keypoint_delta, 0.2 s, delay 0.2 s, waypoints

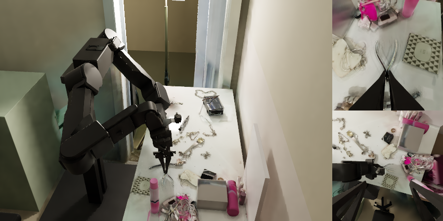R -8 825 976, 33 94 6, 16 0 -99, 99. L -3 1038 1022, 6 79 -61, -99 -2 -12, 8. Camera 1062, 0 56 83, 100 0 0

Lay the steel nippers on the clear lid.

R498499500504500500502500500 L527467543521502504504502506
